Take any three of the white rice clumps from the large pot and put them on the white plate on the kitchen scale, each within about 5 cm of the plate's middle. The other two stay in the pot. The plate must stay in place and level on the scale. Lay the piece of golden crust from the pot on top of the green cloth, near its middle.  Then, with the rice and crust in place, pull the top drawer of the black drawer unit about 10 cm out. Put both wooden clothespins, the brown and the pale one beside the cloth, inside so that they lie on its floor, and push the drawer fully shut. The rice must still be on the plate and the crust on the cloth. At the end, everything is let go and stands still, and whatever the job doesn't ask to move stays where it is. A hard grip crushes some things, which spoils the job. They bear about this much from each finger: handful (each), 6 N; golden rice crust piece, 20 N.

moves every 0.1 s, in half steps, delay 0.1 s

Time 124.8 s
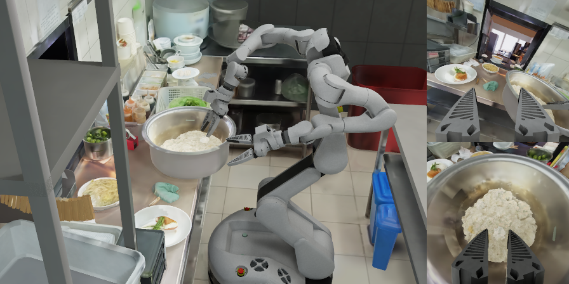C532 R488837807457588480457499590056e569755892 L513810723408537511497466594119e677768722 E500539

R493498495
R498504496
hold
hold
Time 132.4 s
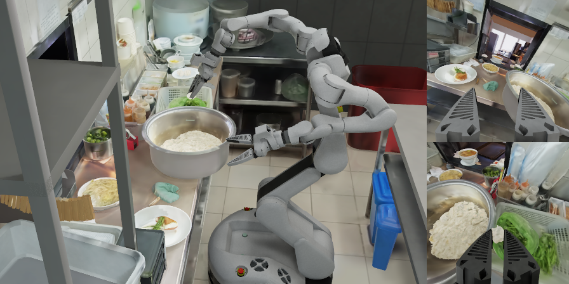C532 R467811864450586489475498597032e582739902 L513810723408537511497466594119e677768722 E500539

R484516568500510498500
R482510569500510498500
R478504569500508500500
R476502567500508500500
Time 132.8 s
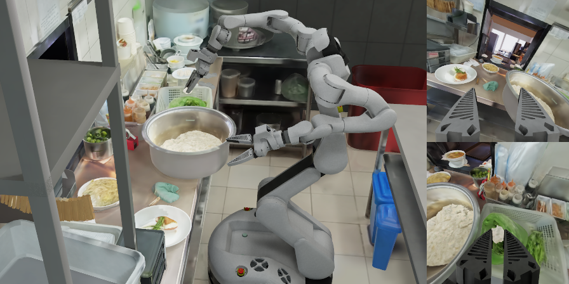C532 R463812878450586492482499598032e581740901 L513810723408537511497466594119e677768722 E500539

R478500567500510500500
R480500569500512502500
R486500570500514502500
R490500572500516504500
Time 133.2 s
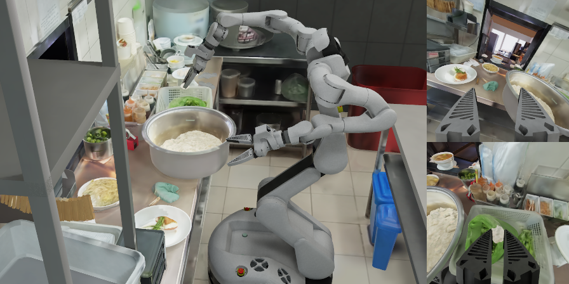C532 R460812890450586495488499599032e580740901 L513810723408537511497466594119e677768722 E500539

R495500575500520504500
R497502579500522504500
R499502577501522506500
R499502577501520506500
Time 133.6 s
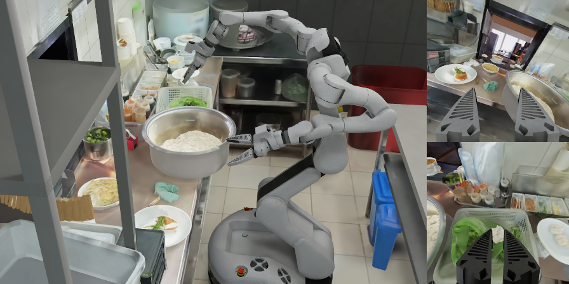C532 R459812904447585503502498600032e582740902 L513810723408537511497466594119e677768722 E500539

R499502577500520504500
R499500577500522504500
R499500575501522506500
R499502577501522506500e506518499
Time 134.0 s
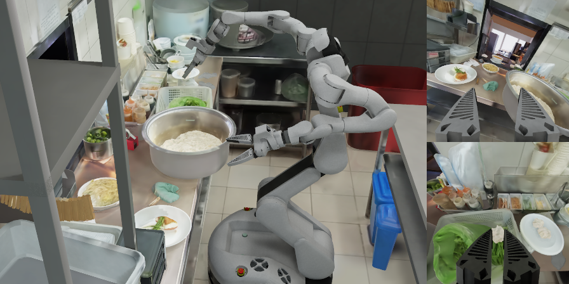C532 R459812919446583511517498599032e584741902 L513810723408537511497466594119e677768722 E500539

R501502576501522506500e500520498
R511522575500520502500
R509524573500516502500
R500516572500514502500
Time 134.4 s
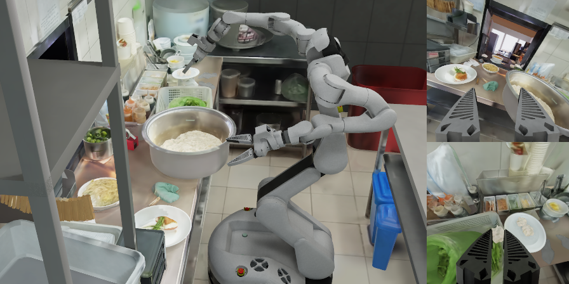C532 R460812934445581519531499595032e584743902 L513810723408537511497466594119e677768722 E500539

R502522564500508502500
R502528554
R505528540
R501528528
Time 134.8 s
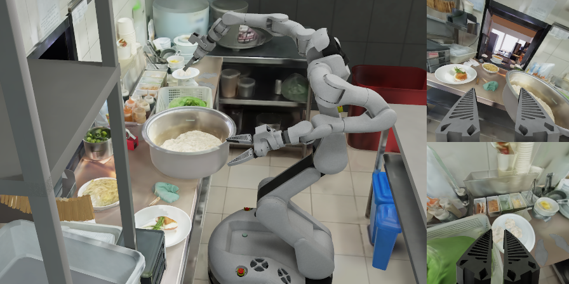C532 R460815946444580521535499594032e582744901 L513810723408537511497466594119e677768722 E500539

R501528522
R502528520
R502522514
R503522510
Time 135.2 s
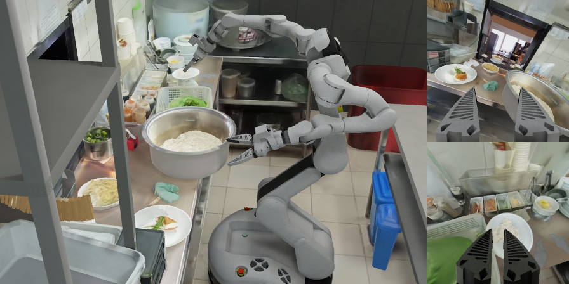C532 R460818950444580521535500594032e581746900 L513810723408537511497466594119e677768722 E500539

R503522506
R502522504
R502520504
R502518504
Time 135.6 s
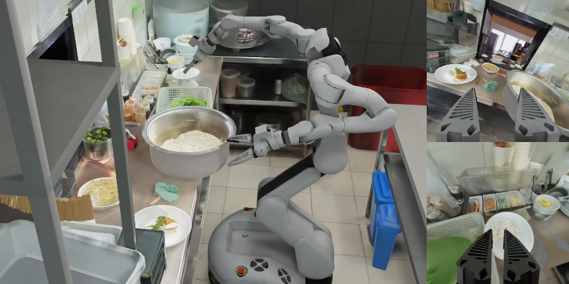C532 R460821951444580521535500594032e580747900 L513810723408537511497466594119e677768722 E500539

R502518504
R502520504
R504516504502500498513
R504510504502500498513
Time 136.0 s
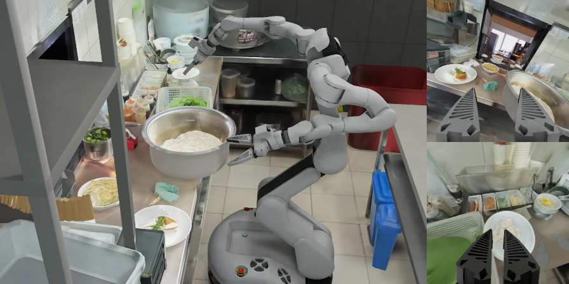C532 R460823951444580521535500594034e580747900 L513810723408537511497466594119e677768722 E500539

R504508504502500498507e498512496
R504508504e500512498
R510520499
R508514501
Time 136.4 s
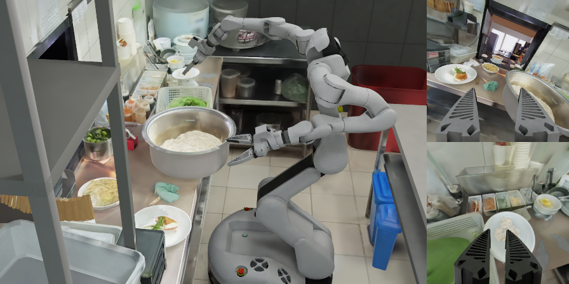C532 R460823951445580522535499594043e580748899 L513810723408537511497466594119e677768722 E500539

hold
hold
hold
hold
hold
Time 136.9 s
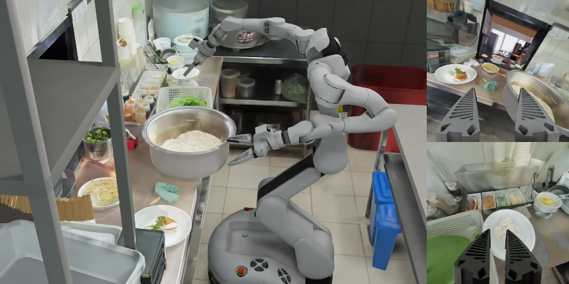C532 R460824951445581522535499594043e580749899 L513810723408537511497466594119e677768721 E500539

hold
R500492500 L497500506498504500500
R500486500 L493500511498506500500
R504474496 L487500526496514500495e484522435
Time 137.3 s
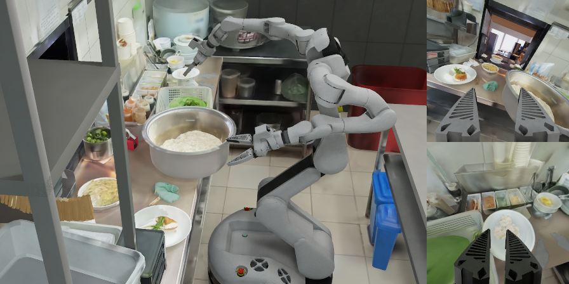C532 R460824951445581522535498594043e580748900 L512810723408538512498467594119e676769719 E500539

R505462493500502502500 L480500537494522501495e474532412
R513452488501504506500 L472502552488532501491
R525448487503508508500 L465502561488536503494
R537452490507512511500 L462498567488538503491
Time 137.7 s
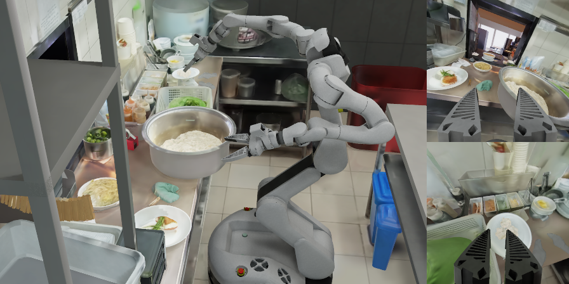C532 R461816949444579524538499593043e585746902 L508811730411538525514472595109e669776706 E500539

R543454489508514517500 L462498567488538503493
R551462488510516517500 L460496567488538503490e397552411
R555464490510518519500 L459498565488538503493e387542413
R572504481509520511500e590566491 L459498563486538504490
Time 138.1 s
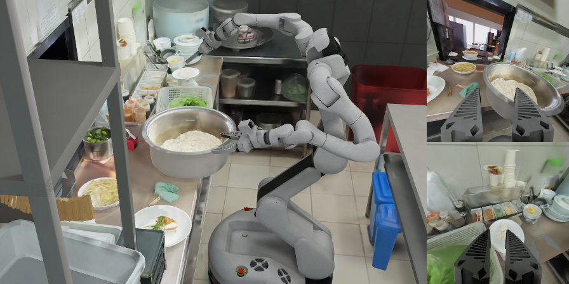C532 R465801948436569533545500589043e600746906 L501811744420540544539479590095e652788690 E500539

R588516476509522511500e599570486 L459498563487538506494
R588512478509520509500e591576483 L461496561487538506491
R589516484507520507500e582582480 L463498561486538504493
R586522496504518504500e568574482 L461498561486538504490
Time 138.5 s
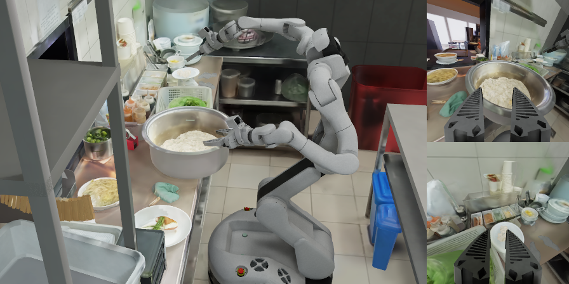C532 R466798944433564538549499587043e605753905 L494812757433543561562487577082e627792676 E500539

R578532509502514500500e552566482 L459496559486538504494
R559544509500510496500e532554484 L458496557486538504484
R532554494497502492500 L456494554487536506487
R507520491 L461492545484534504495
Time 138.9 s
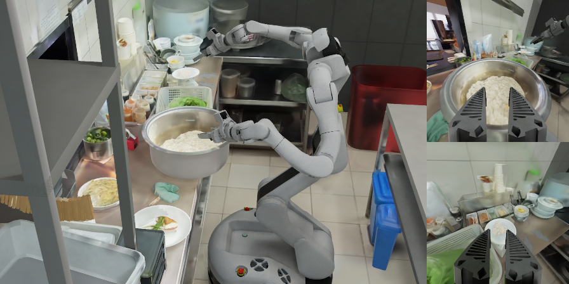C532 R476800945435562544556499583043e611763902 L488814771452549573581493558062e600787667 E500539

R502506496e489524491 L464494535480532504500
R500502496e484528488 L472498521476528503500
R497498492 L481502512474526501500
L492506501472522499500
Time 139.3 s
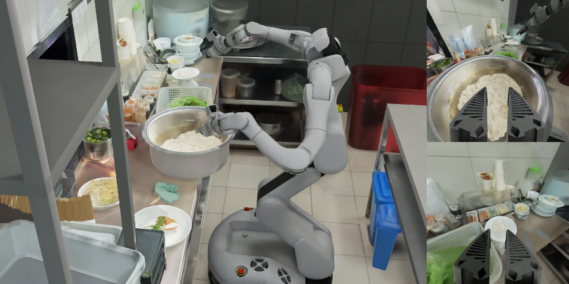C532 R477801944435563544556499583043e610767900 L486817781473561574594499535059e574775666 E500539

L495508495470520500500
Re487522490 L499510494468520498500
Re487522490 L499506494468520498500
L496502497470520500500
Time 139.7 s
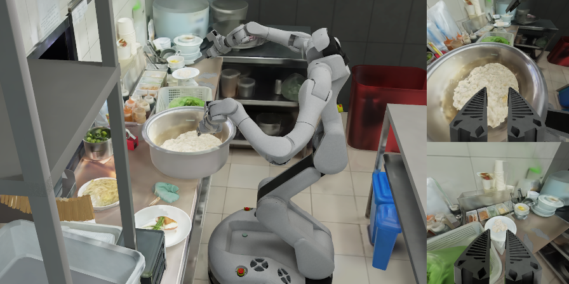C532 R477802944436563544556499583043e610768900 L489823781486576564598501521059e559764668 E500539

L496506500470520500500
L499512510472520499500
L500514518476520499500
L500518520482514500500e447452543
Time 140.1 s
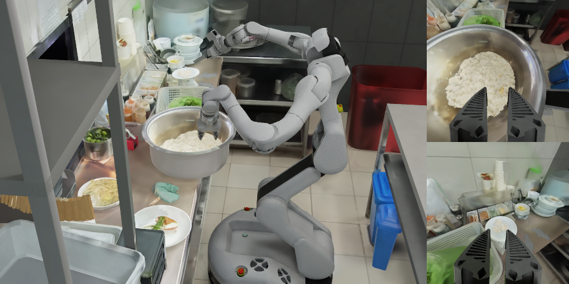C532 R477801944435563544556499583043e609769899 L492829781497588547600500505059e544753676 E500539

Re491512493 L498520516488508501500e463460531
Re491512493 L489514511492504503500
L495508509
L499510506498504500500
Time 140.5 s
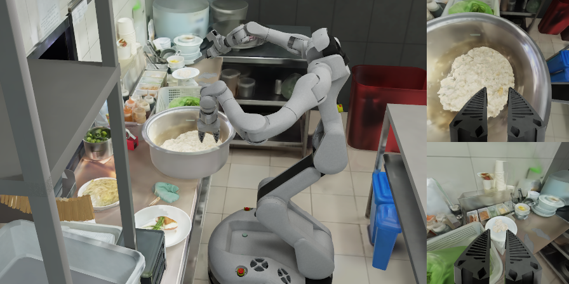C532 R477801944435563544555499583043e608771899 L493834784500592539600500499059e537747682 E500539

L498516502e491486509
L500514504498502500500e491484507
L492506503
L496506502
